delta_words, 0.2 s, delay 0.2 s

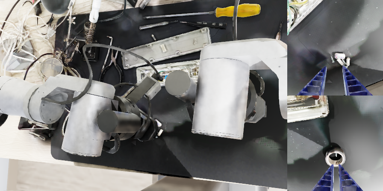R -36 645 29, 0 100 0, 100 0 -8, 11. L -258 652 7, 1 100 0, 83 -1 -56, 33. Camera 696, -38 92 11, 92 38 0

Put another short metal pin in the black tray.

R close 1 L right 11 down 1 cw 1 open 1
